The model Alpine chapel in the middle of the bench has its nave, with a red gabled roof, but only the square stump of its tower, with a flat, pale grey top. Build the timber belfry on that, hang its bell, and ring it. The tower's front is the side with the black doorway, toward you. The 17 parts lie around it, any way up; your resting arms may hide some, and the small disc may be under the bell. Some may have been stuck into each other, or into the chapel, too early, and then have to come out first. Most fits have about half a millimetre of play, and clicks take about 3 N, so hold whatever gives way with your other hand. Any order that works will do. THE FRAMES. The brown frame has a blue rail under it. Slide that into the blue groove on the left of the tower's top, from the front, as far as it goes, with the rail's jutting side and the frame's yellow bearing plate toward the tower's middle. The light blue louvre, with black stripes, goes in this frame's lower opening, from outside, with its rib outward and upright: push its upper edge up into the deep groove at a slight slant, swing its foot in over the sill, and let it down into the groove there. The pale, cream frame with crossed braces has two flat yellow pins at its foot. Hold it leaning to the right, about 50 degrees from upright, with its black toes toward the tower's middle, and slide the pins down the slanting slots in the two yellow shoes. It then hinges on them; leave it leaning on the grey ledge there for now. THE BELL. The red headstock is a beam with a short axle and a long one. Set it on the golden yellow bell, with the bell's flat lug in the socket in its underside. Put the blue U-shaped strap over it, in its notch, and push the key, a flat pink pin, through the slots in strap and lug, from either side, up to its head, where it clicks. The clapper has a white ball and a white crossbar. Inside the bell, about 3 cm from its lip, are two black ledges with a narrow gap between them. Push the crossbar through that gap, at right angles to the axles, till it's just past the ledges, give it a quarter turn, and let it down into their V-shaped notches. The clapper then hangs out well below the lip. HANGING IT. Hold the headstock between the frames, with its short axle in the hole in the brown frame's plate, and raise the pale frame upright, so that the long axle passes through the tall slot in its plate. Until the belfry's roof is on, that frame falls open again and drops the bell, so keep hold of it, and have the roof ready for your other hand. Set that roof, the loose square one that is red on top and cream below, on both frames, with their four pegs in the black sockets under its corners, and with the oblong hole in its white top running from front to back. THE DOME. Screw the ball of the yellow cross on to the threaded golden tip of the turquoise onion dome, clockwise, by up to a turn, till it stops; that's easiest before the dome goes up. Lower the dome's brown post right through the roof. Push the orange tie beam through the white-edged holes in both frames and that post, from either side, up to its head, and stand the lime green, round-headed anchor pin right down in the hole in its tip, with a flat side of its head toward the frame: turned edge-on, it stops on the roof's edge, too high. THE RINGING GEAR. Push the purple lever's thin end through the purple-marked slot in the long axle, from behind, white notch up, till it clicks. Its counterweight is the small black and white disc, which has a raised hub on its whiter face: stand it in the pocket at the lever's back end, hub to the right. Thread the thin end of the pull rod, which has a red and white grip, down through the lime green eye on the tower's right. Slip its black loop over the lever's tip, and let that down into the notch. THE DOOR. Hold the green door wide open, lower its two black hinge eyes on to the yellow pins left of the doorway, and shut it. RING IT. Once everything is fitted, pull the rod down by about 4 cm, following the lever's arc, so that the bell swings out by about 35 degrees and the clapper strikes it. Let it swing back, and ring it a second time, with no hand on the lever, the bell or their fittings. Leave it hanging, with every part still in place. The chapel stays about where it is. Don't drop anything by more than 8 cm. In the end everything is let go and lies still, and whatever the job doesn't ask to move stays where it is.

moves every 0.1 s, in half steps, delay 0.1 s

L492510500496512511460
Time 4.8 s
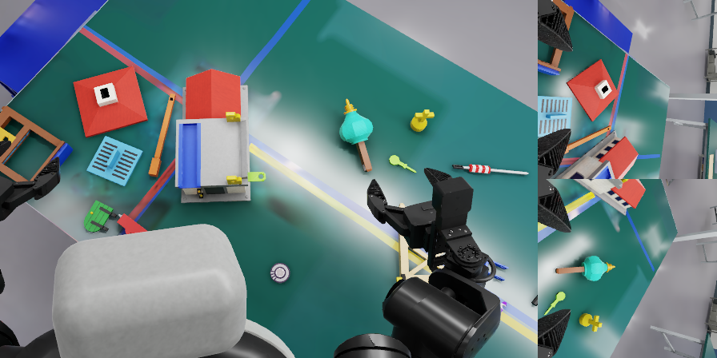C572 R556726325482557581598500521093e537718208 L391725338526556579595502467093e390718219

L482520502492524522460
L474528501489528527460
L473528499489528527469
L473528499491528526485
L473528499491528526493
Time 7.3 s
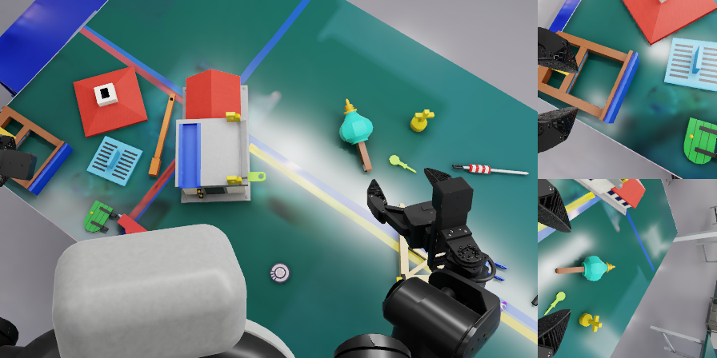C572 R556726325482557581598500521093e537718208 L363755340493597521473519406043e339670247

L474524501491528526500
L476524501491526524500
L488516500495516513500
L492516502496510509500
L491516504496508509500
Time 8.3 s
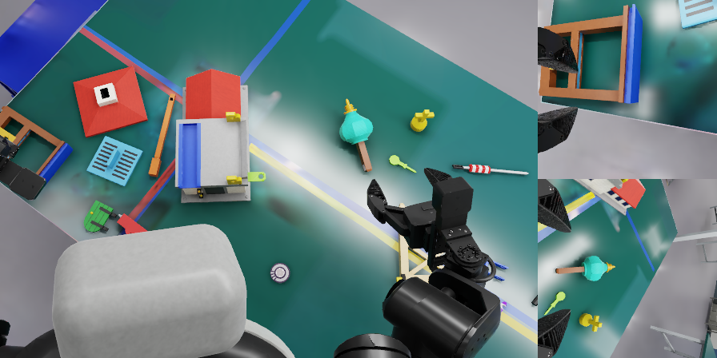C572 R556726325482557581598500521093e537718208 L356763340475595518447502415043e341673252

L496512501499506504500
L498506500
hold
hold
hold
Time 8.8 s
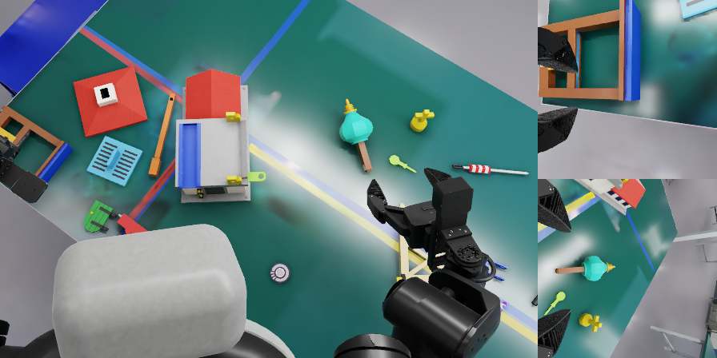C572 R556726325482557581598500521093e537718208 L356764340474595518445500416043e342675253

L494518499498498500500
L489532496
L493532495
L494524499
L494522501
L494518501
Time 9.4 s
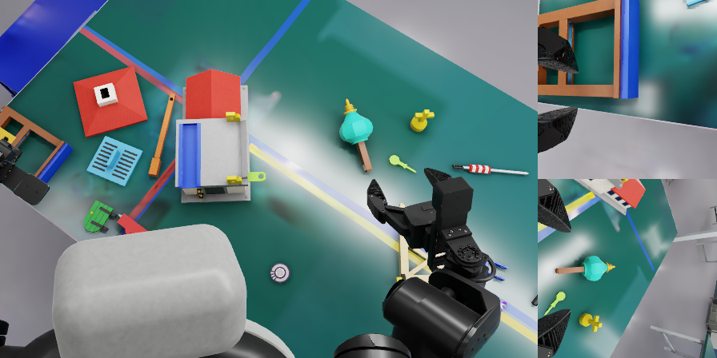C572 R556726325482557581598500521093e537718208 L353771340474595517446500416043e343678253

L496516501
L496512503
L498512502
L496512503
L498512502
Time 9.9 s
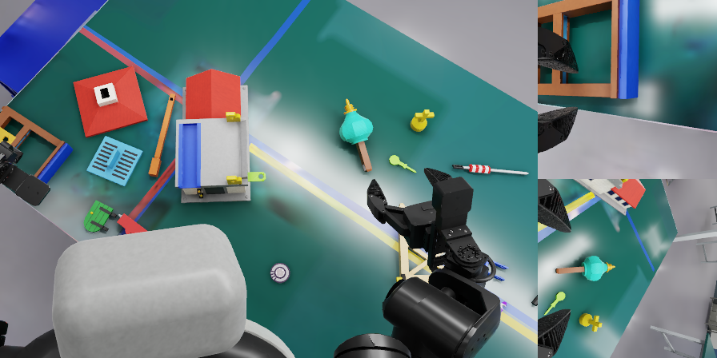C572 R556726325482557581598500521093e537718208 L353774341474595517446500416043e344680253

L498508500
L500504500
hold
hold
hold
L500502500500500500460
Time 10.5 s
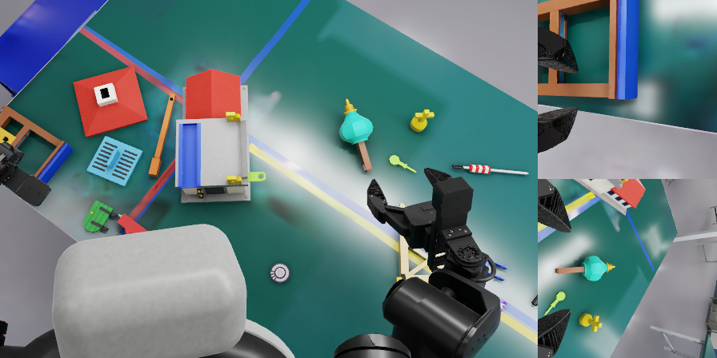C572 R556726325482557581598500521093e537718208 L352775341474595517446500416039e345681254

L500500500500500500460
L500500500500500500466
L500500500500500500485
L500500500500500500485
L500500500500500500485
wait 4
R469498498500486498460 L504472501500506500490
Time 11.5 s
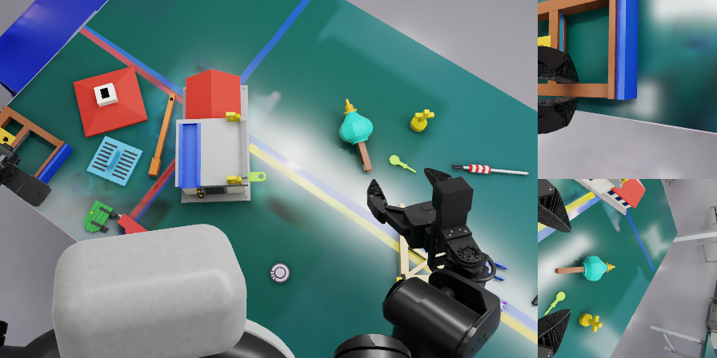C572 R556726325482557581598500521093e538718207 L352775341474595517446500416016e344680253

R438496496499472496460 L508444500500510500490
R452498495497478496460 L503450505502508502490
R452498495497478496460e539488490 L516470507506516501490
R436496495499472494475 L535480501506528499490
R448498494499476494485 L527480501504524501490
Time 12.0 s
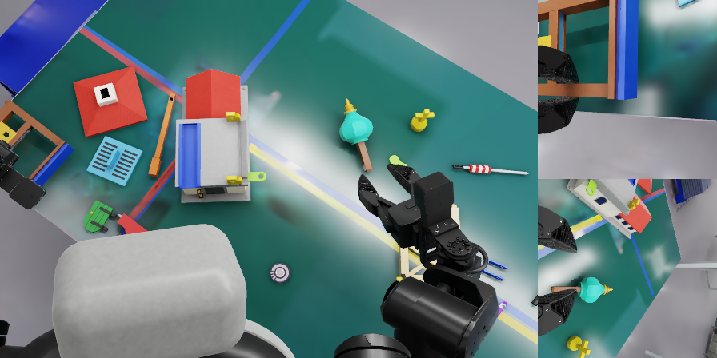C572 R542725325468558575591497541037e545716206 L357767341477595522435502424016e341674253

R444498493497474496494 L527482503504524501490
R433498493497470496500 L539484502506530501490
R446496497499476496500 L531486502506524501490
R444496497499474496500 L531486502504524501490
R432494495499468496500 L539484502506530501490
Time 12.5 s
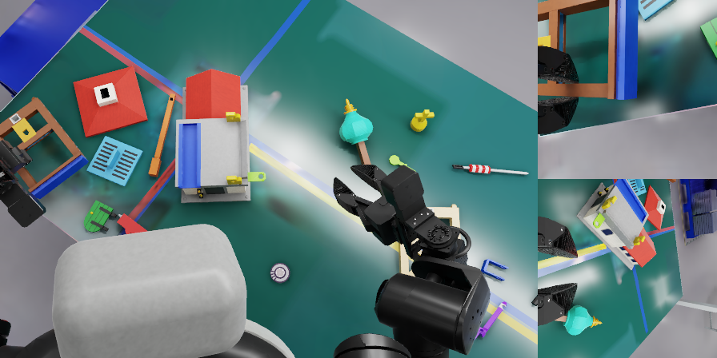C572 R529725323455561565580496560032e554714208 L365764341482594530420504440016e339667252

R446496497499476496500 L535486503506524499490
R446498497499476496500 L533490500504524501490
R434498495499470494500 L539486502506530501490
R446498497499476496500 L535490501504524499490
R446500495497474496500 L533490500504524501490
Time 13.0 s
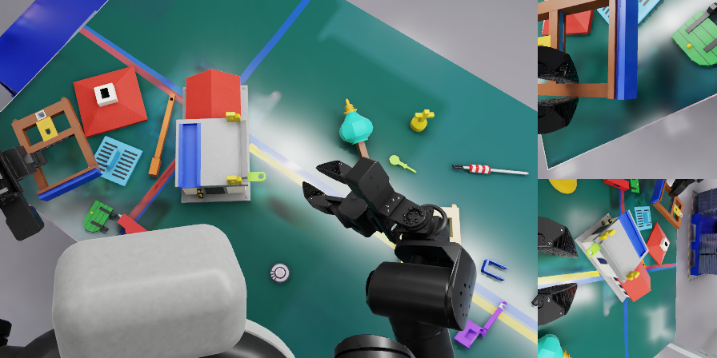C572 R514724322443563553564493577032e562712216 L374762341490592537408506461016e338664252

R433502493497468496500 L542488504506530501490
R449500498499476496500 L535488501504524499490
R446504497499476496500 L533488502504524499490
R436508495497470495500 L540486504506530501490
R446506497497476496500 L535488503506524499490
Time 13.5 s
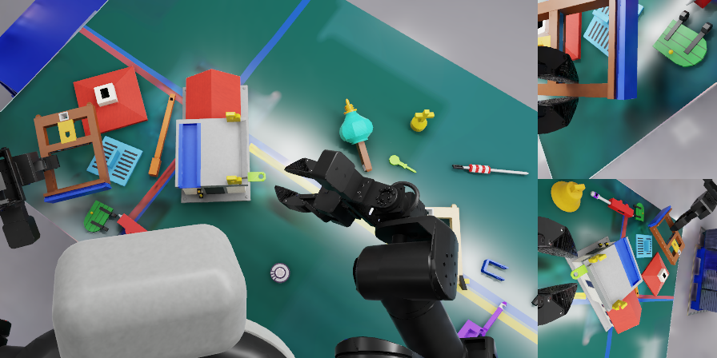C572 R499725320435567536543493590032e567710227 L383760341500591542401507484016e338662253

R449508498499476496500 L537488503506524499490
R436512495499468494500 L541488500506530501490
R448510494499474496500 L535488501504522499490
R448510496499476496500 L537488503504522499490
R438516494497470495500 L546486505506530499490
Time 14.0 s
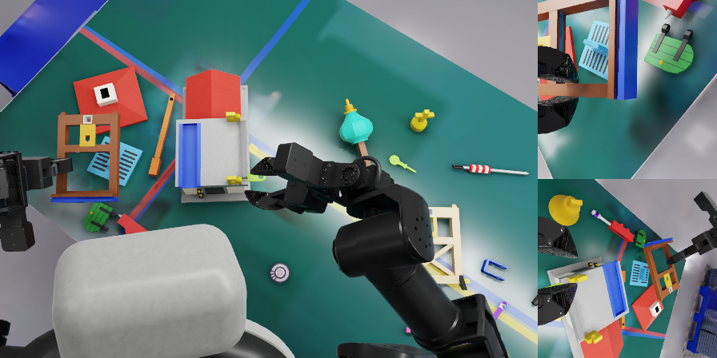C572 R484727319430569518519493598032e568708242 L393757341510589545401507509016e339663253

R450512496499476494500 L540488504505524497490
R451512498499476496500 L538488505506524499490
R438516494497470496500 L545486501506530499490
R449514498497476496500 L541486502505522497490
R449514498499476496500 L537486503506522499490
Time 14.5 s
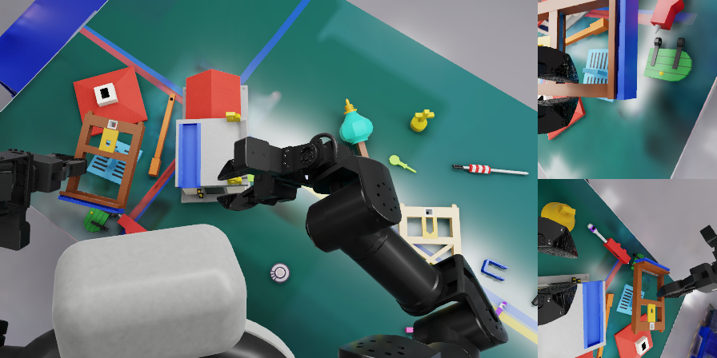C572 R472731318430572503498495600032e565707255 L401755341520587545405507529016e339666254

R440518496499470494500 L545488501506530499490
R450514496499476496500 L541488502506524499490
R451514498499476496500 L539486502506524499490
R440520496497470495500 L547486501506530499490
R449516498499476494500 L539488502504522499490
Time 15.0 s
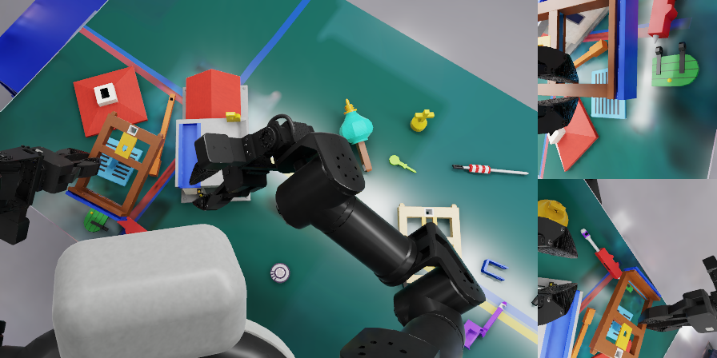C572 R458735316434574485474496597032e557705267 L410753341530585542414505551016e341669256

R451516500499476494500 L541488502505524497490
R442520495499470494500 L547486501506530499490
R450516496499478496500 L538488498504524499490
R458522494499482496500 L535486503505520497490
R460528492497482496500e470482535 L529490502504520499490
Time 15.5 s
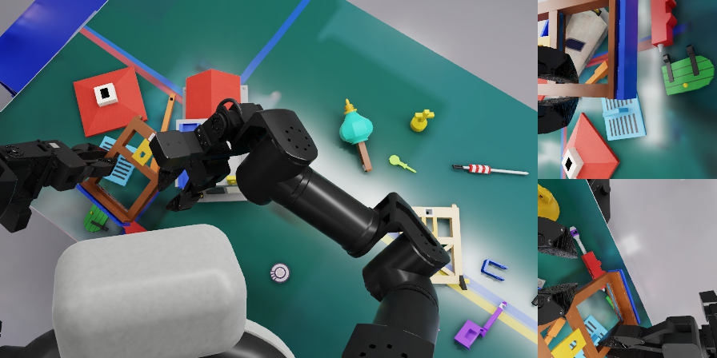C572 R446739315441576472455498589032e546702277 L418751341539583539427503568016e343673259

R459526490497482496500e470478535 L530492498504518499490
R471522496501486496500 L529490500504514499490
R474516495500490498500 L522492500502512498490
R487510496 L523492502504512497490
R496504501e505486513 L521494502504512499490
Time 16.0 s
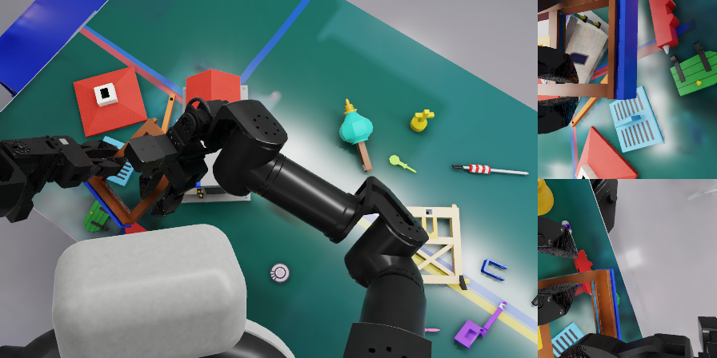C572 R438744313446576465446500584032e540700283 L424750341544583535437501577016e344675261

Re509484513 L522494500502512500490
R505502505 L520492500502512500490
R502502502 L516492501502510500490
L516494499502508500490
L518494498502508498490
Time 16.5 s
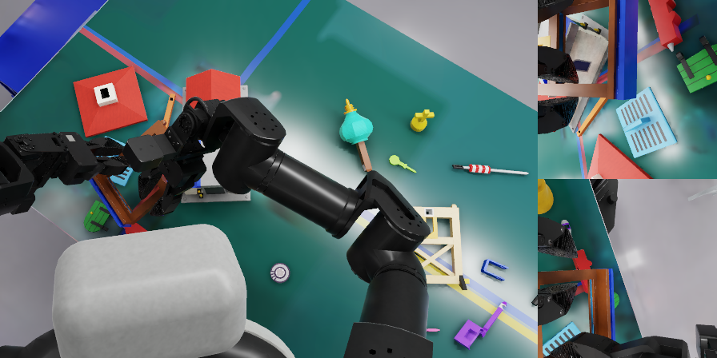C572 R438744313446577465446500584032e541698284 L427749341547582532443500582016e345675263

L516494499502508498490
Re508490509 L510496500502506500490
Re507490507 L506496501
R503500504 L506496499
L504496501
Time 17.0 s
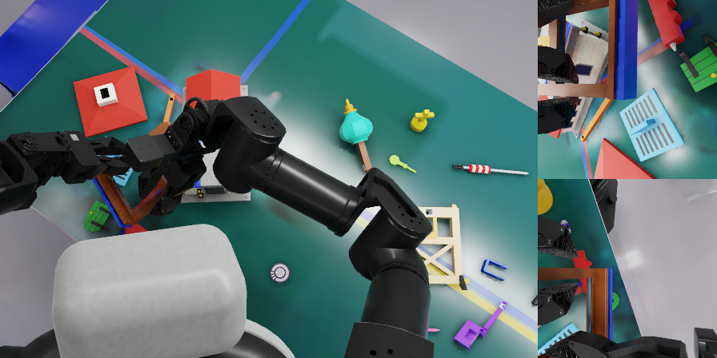C572 R438744313446577465446500584032e541697285 L429749341548582531446500584016e345676264

L504496501
L504498501
hold
hold
hold
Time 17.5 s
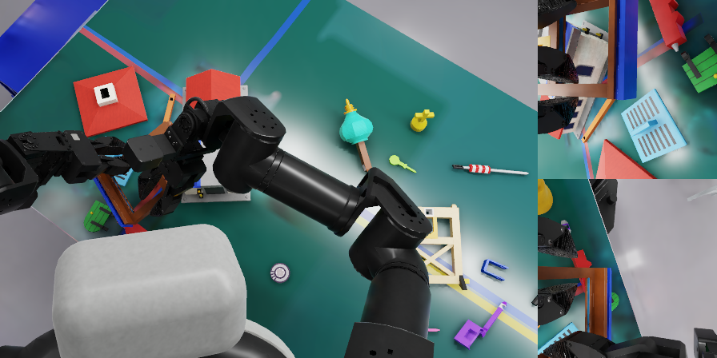C572 R438744313446577465446500584032e541697285 L429748341548582531446500584016e345676264

hold
R493514497
R485526497
R486522493
R488518490
R488516492
R485518489
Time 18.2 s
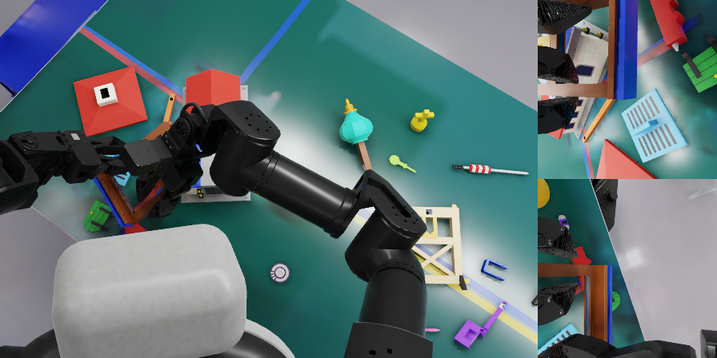C572 R435749312446577465446500584032e539698285 L429748341548582531446500584016e345676264

R488514490
R490512492e499494506
R493510493e502492508
R495510497
R493510495
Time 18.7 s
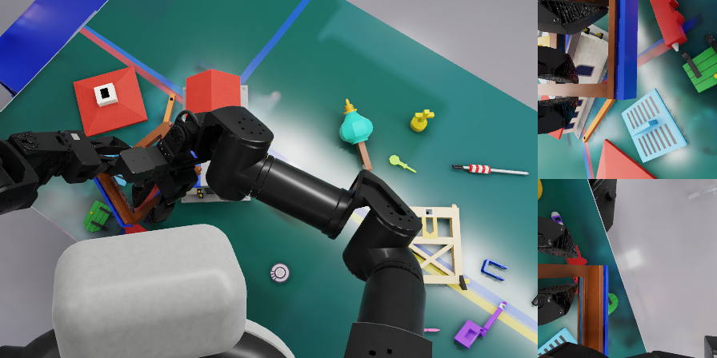C572 R433751311446577465446500584032e538698285 L429748341548582531446500584016e345676264

R493508495
R495504495
R497502496
hold
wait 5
R500500500500500500469
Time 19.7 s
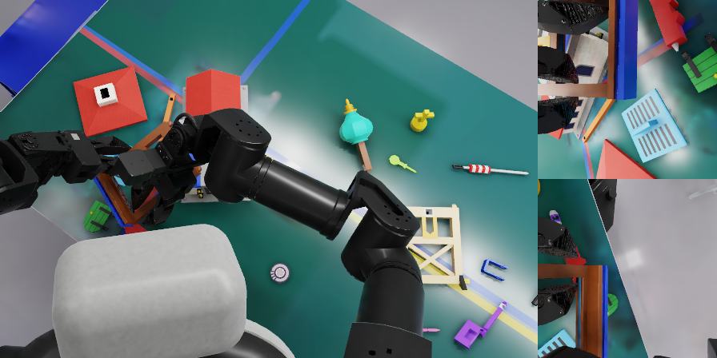C572 R433752310446577465446500584032e538698285 L429748341548582531446500584016e345676264

R500500500500500500469
R500500500500500500477
R500500500500500500485
R500500500500500500485
R500500500500500500485
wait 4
L500500500500500500514
L500500500500500500512
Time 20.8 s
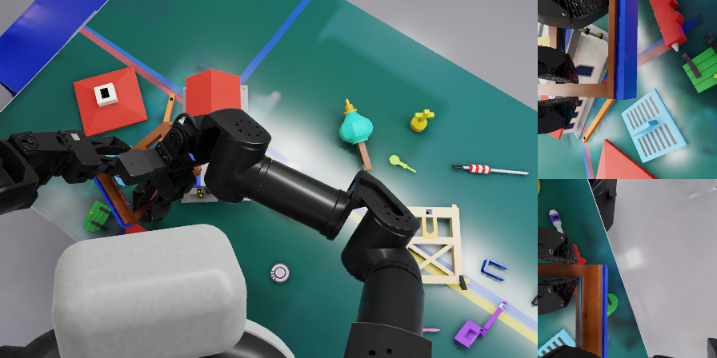C572 R432753310446577465446500584016e538698285 L429748341548582531446500584020e346676264

L500500500500500500511
hold
hold
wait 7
L491484494
L481470487
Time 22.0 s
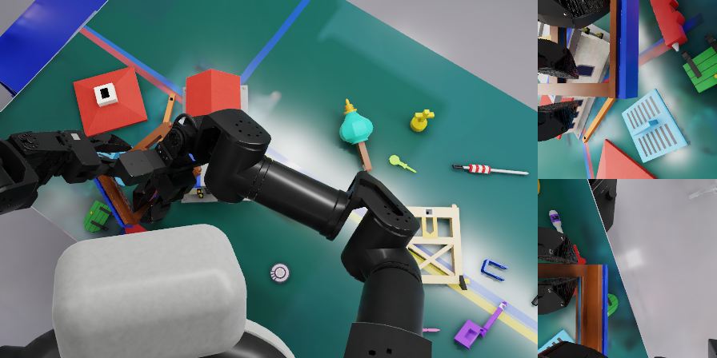C572 R432753310446577465446500584016e538698285 L429748340549582530446501584027e345675264

L482456510502498498500
L492452530501498496500
L513464553501498494473
L528478568501496494473
Re506490509 L538488568498498492481
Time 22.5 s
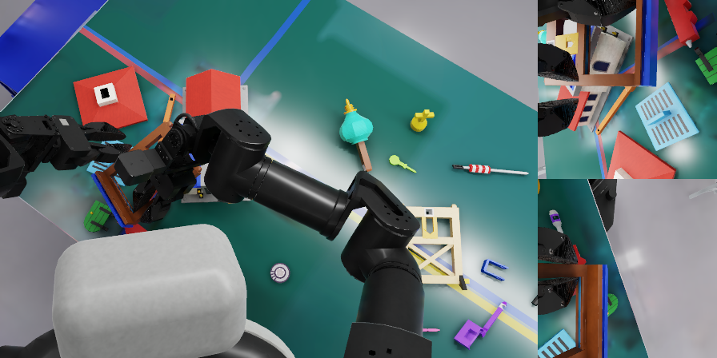C572 R432752310446577465446500584016e538698285 L431739350552580531445503584002e348675268

Re506488509 L525492542
R504502501 L523500542499498496500
L529506553499498496500
L541504563499498494500
L527504542
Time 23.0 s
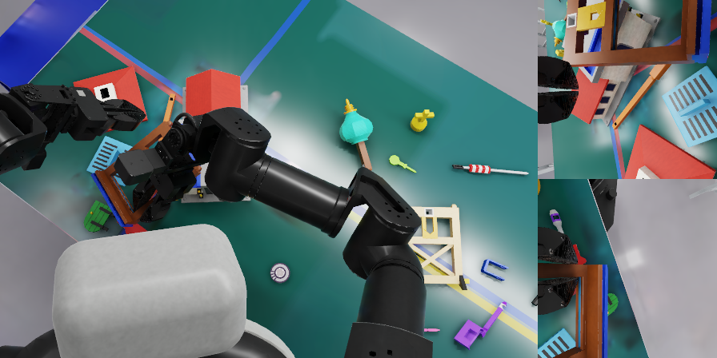C572 R433753310446577465446500584016e539697286 L439738362555577532445505583000e357682278

R506496499504492501490 L524516538499498494500
R512494500511484504490 L526530548499498494500
R516494501515480505490 L533538554497498495500
R512498500509488502490e516482511 L521524534
R512496500509486502490e513482512 L512538520499498496500
